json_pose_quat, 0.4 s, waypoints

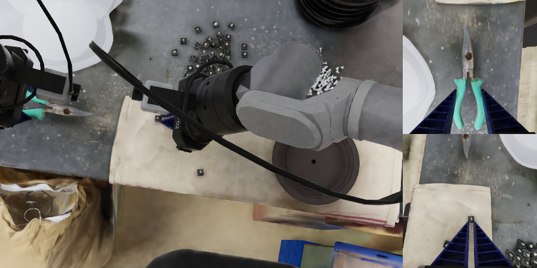R 351 63 27, -2 57 -82, 100 3 0, 9. L 340 284 40, -1 -20 -98, -100 3 0, 43. Camera 158 28 875, 20 -4 -98, 13 -99 6
{"right": {"position": [0.351, 0.063, 0.027], "rotation": [0.216, -0.666, -0.683, -0.208], "gripper": 0.009}, "left": {"position": [0.340, 0.284, 0.040], "rotation": [0.075, 0.691, -0.715, 0.071], "gripper": 0.043}}

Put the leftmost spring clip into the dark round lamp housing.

{"right": {"position": [0.362, -0.043, 0.034], "rotation": [0.226, -0.628, -0.717, -0.199], "gripper": 0.001}, "left": {"position": [0.336, 0.153, 0.039], "rotation": [0.071, 0.722, -0.685, 0.072], "gripper": 0.030}}
